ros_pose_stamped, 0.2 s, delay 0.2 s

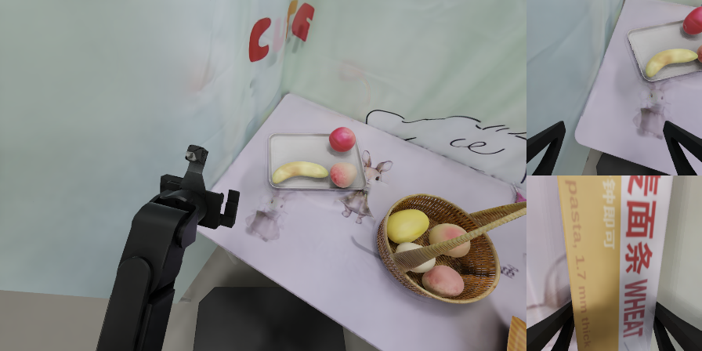R 238 -746 23, -2 -29 -96, -56 -79 25, 72. L 433 133 210, 69 -18 -71, -25 -97 0, 99. Base. Camera 218 24 648, 50 0 -87, 0 -100 0
right_pose: {position: {x: 0.2384, y: -0.7458, z: 0.0231}, orientation: {x: 0.946, y: -0.290, z: 0.031, w: 0.144}}
right_gripper: {position: 0.0716}
left_pose: {position: {x: 0.4329, y: 0.1325, z: 0.2098}, orientation: {x: 0.916, y: -0.119, z: 0.380, w: 0.047}}
left_gripper: {position: 0.0989}
base: {forward: 0.0000, left: 0.0000, turn_left: 0.000}

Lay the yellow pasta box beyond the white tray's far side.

right_pose: {position: {x: 0.2360, y: -0.7306, z: 0.0244}, orientation: {x: 0.947, y: -0.290, z: 0.019, w: 0.138}}
right_gripper: {position: 0.0456}
left_pose: {position: {x: 0.4329, y: 0.1325, z: 0.2097}, orientation: {x: 0.916, y: -0.119, z: 0.380, w: 0.047}}
